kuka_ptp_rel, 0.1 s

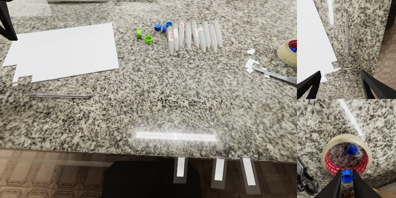R joints -117 70 119 -96 -95 29 84, 497 -392 42, 2 0 -100, 79 -61 2, 20. L joints 136 -63 -122 121 109 -41 -88, 388 265 119, 1 0 -100, -100 3 -1, 69. Torso joints 100. Base. Camera 220 27 258, 50 0 -87, 1 -100 1

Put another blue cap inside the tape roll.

R: GRIP(34.5)
L: GRIP(69.6)
